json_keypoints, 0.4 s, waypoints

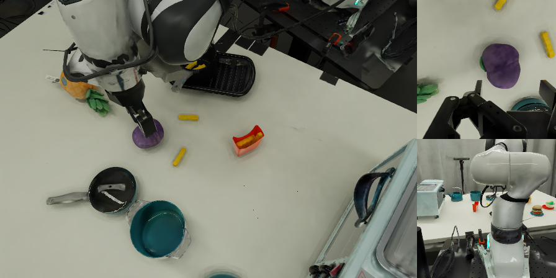R 789 -21 102, 1 1 -100, 11 99 1, 79. Camera 890 335 665, -30 -34 -89, -74 68 -1
{"arm": {"points": [787.4, -22.4, 222.2, 783.4, -70.1, 101.6, 794.7, 28.1, 102.8]}}

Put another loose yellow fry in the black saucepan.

{"arm": {"points": [728.1, -13.9, 241.1, 708.1, -51.0, 121.0, 747.0, 24.1, 121.1]}}
